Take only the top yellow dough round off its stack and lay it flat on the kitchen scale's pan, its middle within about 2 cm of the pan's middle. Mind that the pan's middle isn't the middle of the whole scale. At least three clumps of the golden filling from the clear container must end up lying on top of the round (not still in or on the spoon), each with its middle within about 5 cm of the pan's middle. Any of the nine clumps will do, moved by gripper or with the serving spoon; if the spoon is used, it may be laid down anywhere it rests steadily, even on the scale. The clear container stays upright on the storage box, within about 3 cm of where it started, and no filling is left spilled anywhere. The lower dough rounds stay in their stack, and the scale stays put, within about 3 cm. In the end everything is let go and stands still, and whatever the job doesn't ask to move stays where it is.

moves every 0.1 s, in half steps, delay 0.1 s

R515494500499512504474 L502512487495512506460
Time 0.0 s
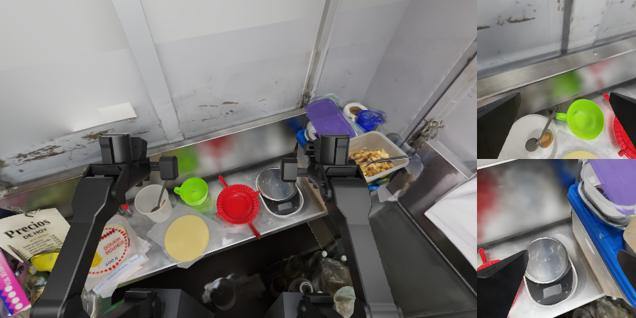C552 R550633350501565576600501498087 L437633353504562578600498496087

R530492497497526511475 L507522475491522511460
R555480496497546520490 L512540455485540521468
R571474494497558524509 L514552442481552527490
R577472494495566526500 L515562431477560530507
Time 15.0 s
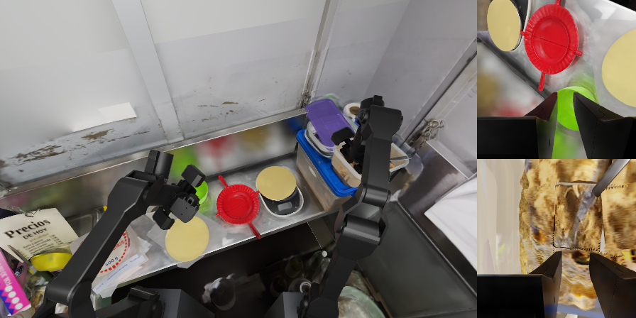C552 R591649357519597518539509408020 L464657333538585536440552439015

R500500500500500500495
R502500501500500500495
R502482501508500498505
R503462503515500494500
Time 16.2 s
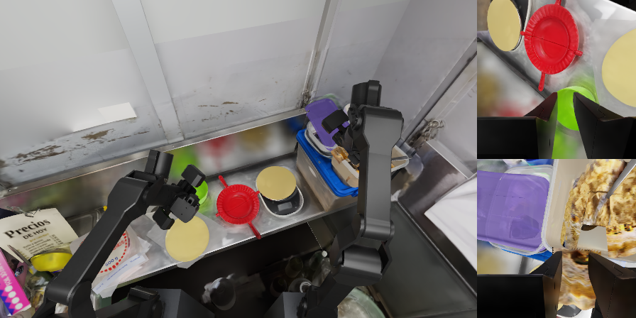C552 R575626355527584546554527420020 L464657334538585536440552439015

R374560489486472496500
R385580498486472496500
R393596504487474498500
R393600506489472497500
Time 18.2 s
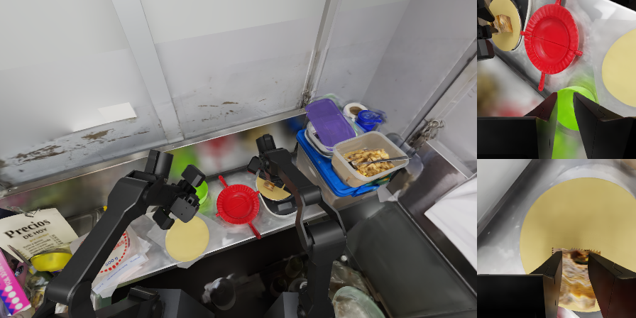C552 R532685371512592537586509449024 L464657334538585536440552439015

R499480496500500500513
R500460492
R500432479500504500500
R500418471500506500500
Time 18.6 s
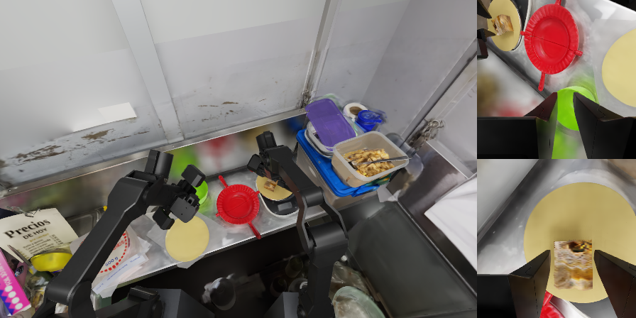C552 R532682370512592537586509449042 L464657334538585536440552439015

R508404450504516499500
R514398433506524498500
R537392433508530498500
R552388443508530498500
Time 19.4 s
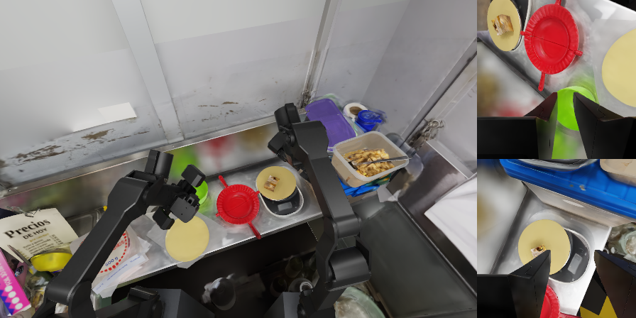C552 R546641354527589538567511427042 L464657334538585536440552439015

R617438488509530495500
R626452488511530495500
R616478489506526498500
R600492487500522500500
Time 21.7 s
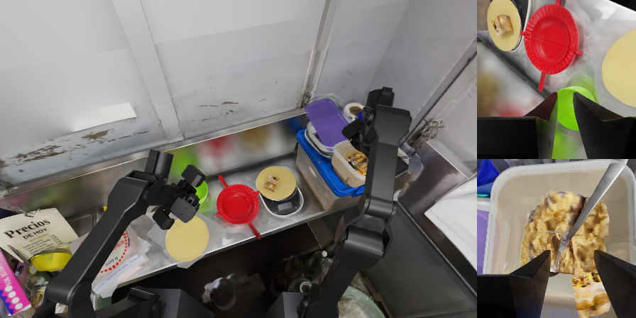C552 R600637356543586525540507409042 L464657334538585536440552439015

R505540503490500503500
R499526502
R496516507
R494508514
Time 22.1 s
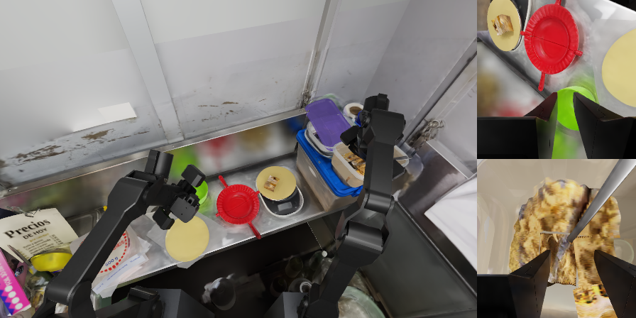C552 R601644357543588520540502408042 L464657334538585536440552439015

R493504519
R494486514504500499500
R495470506508500498500
R480458487510500499500
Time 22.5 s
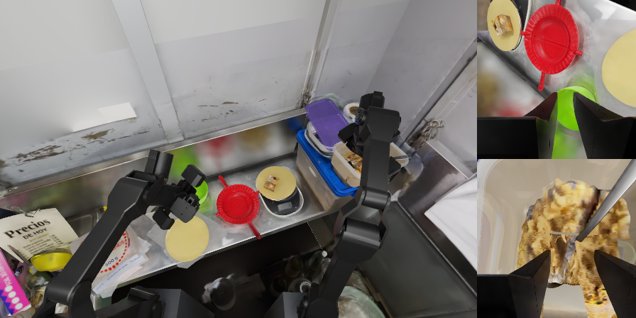C552 R600643359543588521540502408042 L464657334538585536440552439015

R464452471511500501500
R446448459513500502500
R438446452514500504500
R449458461512500505500
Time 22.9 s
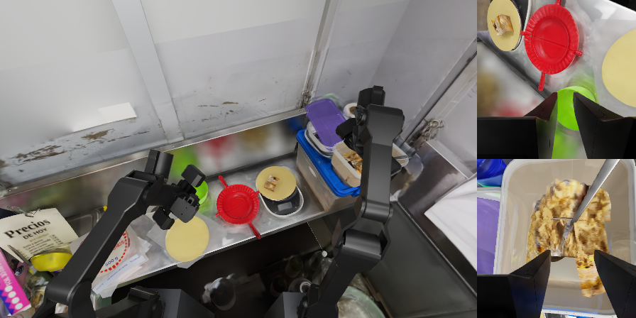C552 R592632354543586529540511409042 L464657334538585536440552439015

R465470473507500502500
R484486488
R494496495
hold
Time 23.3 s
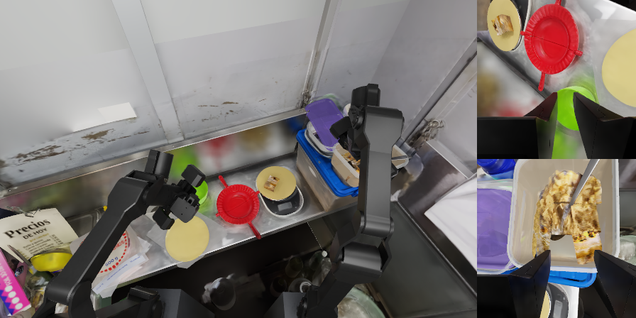C552 R586627349541585533540515410042 L464657334538585536440552439015

hold
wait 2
R518508505498498499486
R534514509493496496486
R556526515486494494500
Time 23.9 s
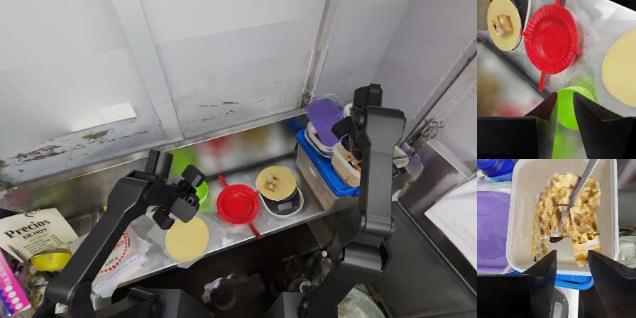C552 R588628350542585532540514410028 L464657334538585536440552439015

R570532519483492491500
R563540517479492494500
R547542511479494498500
R527544507482498503500
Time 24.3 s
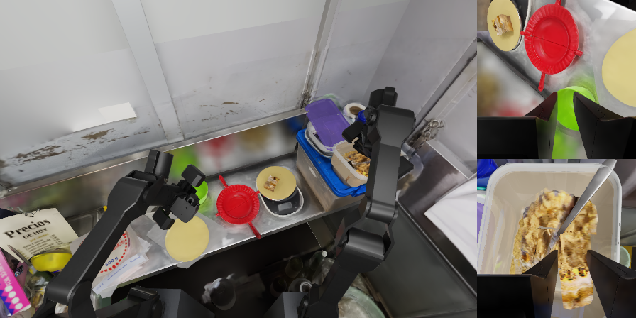C552 R600635353544587524546501411028 L464657334538585536440552439015

R515544502483500507500
R509538502486500508500
R504528501490500507500
R506522500491500505500
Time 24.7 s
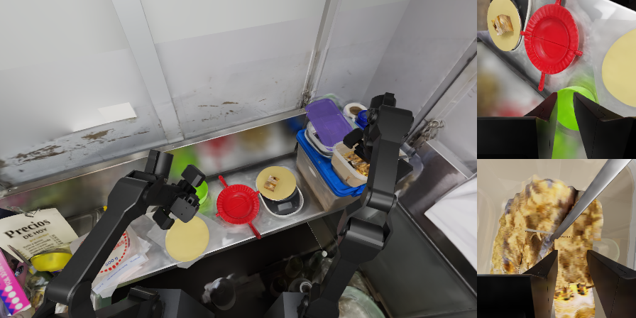C552 R603642353540590515546494411028 L464657334538585536440552439015

R504522501491500505500
R502516499495500504500
R501510502
R501506502
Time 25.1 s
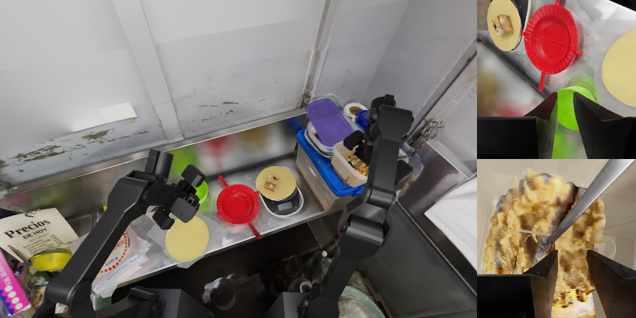C552 R604645353538592511546491412028 L464657334538585536440552439015

R498504501
R498506501
R500506500
R498504501
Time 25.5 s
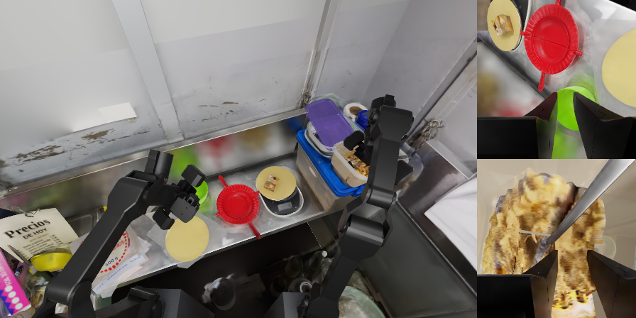C552 R604645353538592511546491411028 L464657334538585536440552439015

R499504502
R500504500
hold
R500504500
hold
R498504501
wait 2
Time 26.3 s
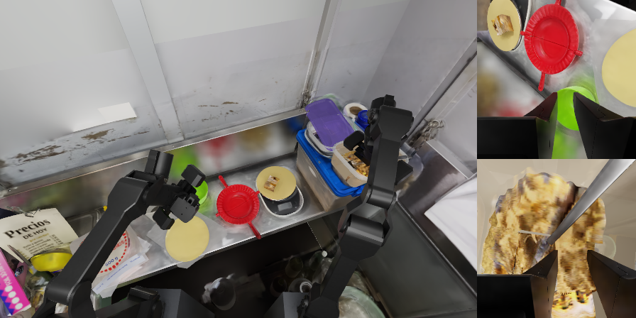C552 R604645353538592511546491412028 L464657334538585536440552439015

hold
R498504501498498501486
R500504500498500501486
R501504502500500500493
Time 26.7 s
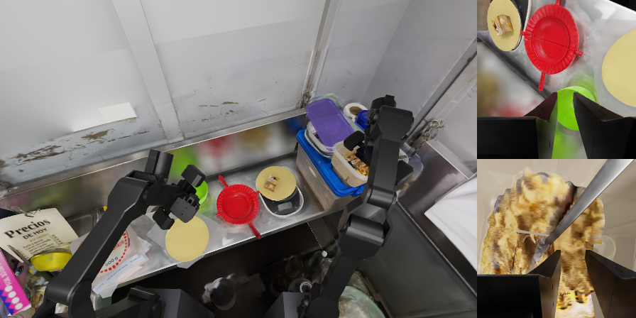C552 R604645353538592510546491412021 L464657334538585536440552439015

R501502502500500500495
R500504500500500500495
R500502500500500500495
R496484501507500496505
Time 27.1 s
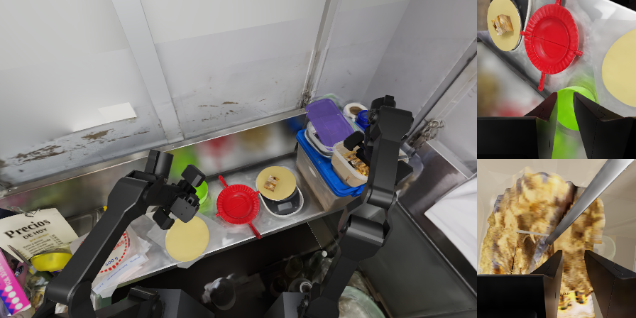C552 R604645353539592511546491412019 L464657334538585536440552439015

R495464504514500492500
R493438504524500489500
R491416505533498484500
R470406503535494484500
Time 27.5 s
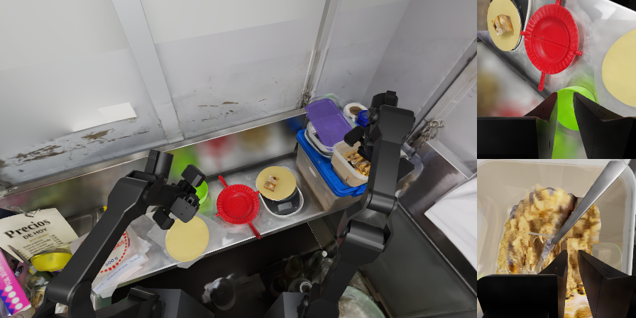C552 R603638354543588521546498411013 L464657334538585536440552439015

R451402502535490485500
R500500500500500500500
R500500500500500500500
R497494497
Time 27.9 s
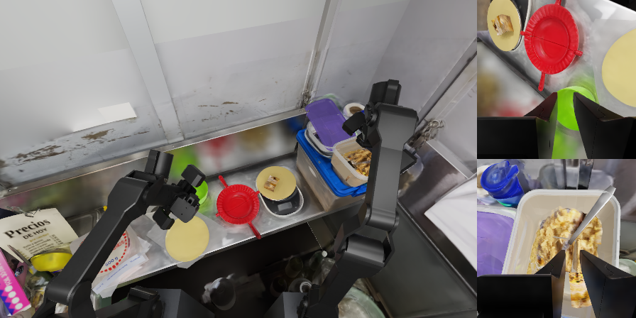C552 R599628355547582533549507413014 L464657334538585536440552439015

R485474500510496497500
R499492498
hold
R500494500
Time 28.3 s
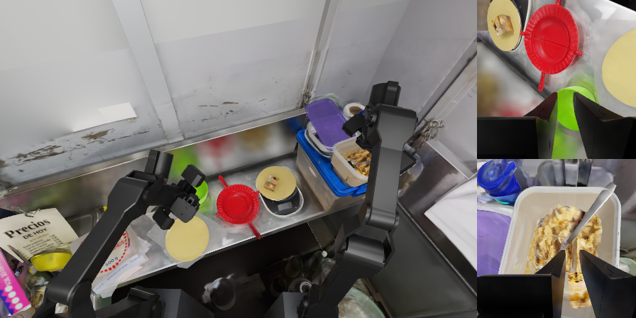C552 R598627355547581535550509414014 L464657334538585536440552439015

R499496498
hold
hold
hold
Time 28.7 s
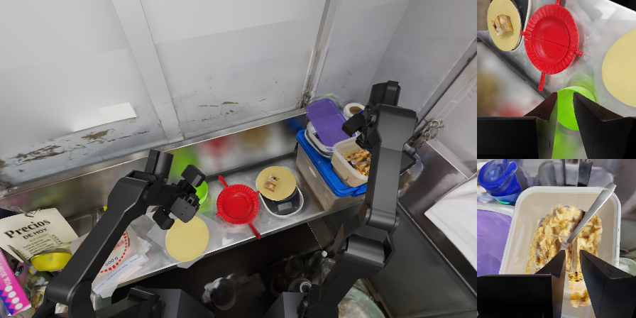C552 R598626355547581536550509414014 L464657334538585536440552439015

hold
R493514498498506509516
R485526492497514520516
R477542492496520530507
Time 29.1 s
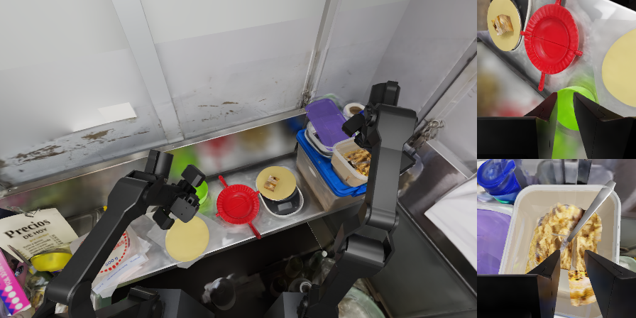C552 R598627354547581535549509413023 L464657334538585536440552439015

R472550491498522534500
R481556493493514525500
R491556496487504514500
R498542499489500505500
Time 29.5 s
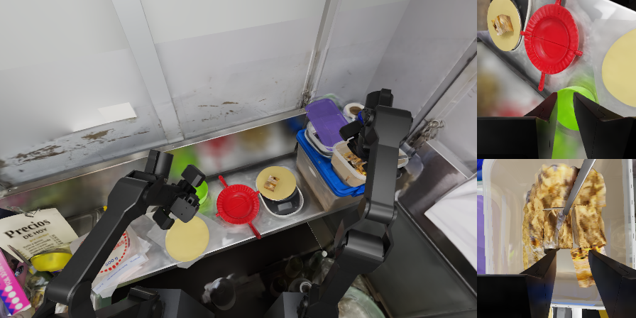C552 R593637352533591526533514407031 L464657334538585536440552439015

R500530500494500502500
R498516507
R495510512
R494504514
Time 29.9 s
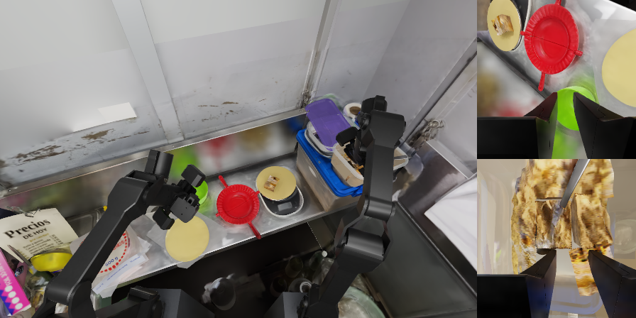C552 R593643352532592522534511406031 L464657334538585536440552439015

R494502516
R496500509
R499500502
hold
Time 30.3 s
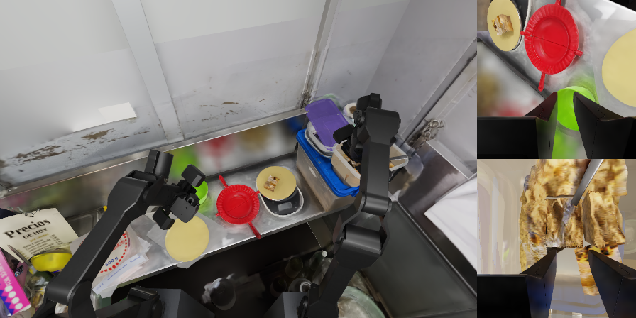C552 R592643355532592522534511407031 L464657334538585536440552439015

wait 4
R498500507
R494500514
R493498519
R492500517
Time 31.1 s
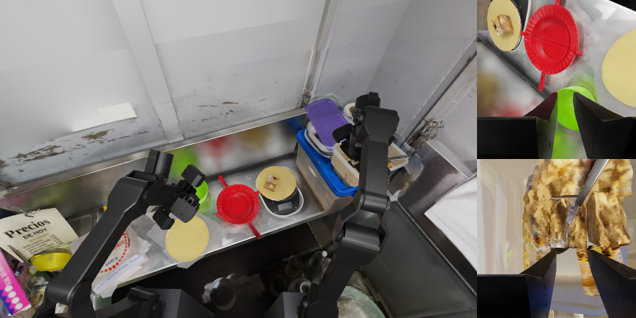C552 R591643357532592522534511406031 L464657334538585536440552439015

R496500509
hold
hold
hold
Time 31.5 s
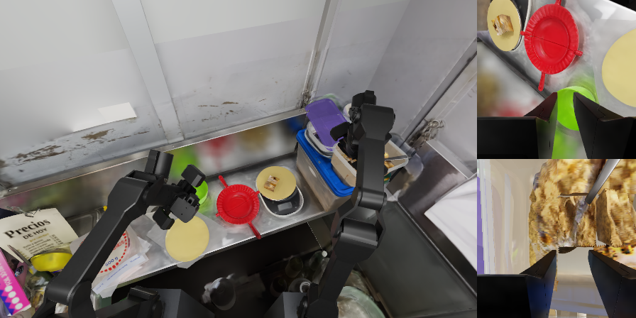C552 R590643358532592522534511407031 L464657334538585536440552439015

R505488494
R507476488504502499500
R513480480509522502500
R520490475514540504500
R523496472515552508500
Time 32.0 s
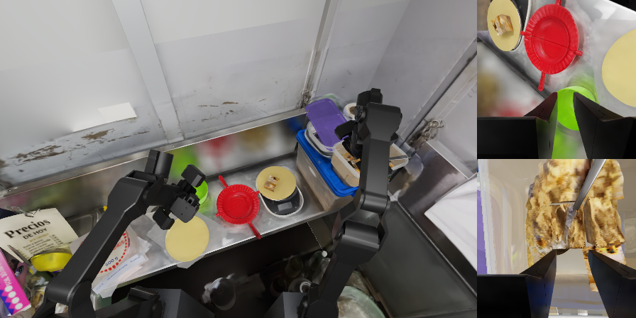C552 R592640355534591522525514404031 L464657334538585536440552439015

R523496472515554508500
R515504479510536505500
R509510487505520503500
R505516494500506500500
